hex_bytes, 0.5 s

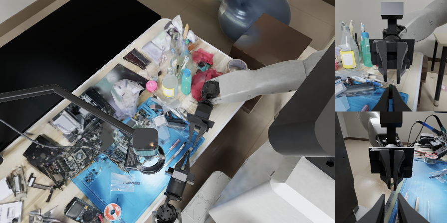R 87 838 277, -36 9 -93, -93 -1 36, 16. L 70 841 236, 36 -8 93, 93 0 -36, 4. Camera 941, 0 90 43, 100 0 0

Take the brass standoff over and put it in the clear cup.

81C80B8D4800800800D04800800800800800800FBF
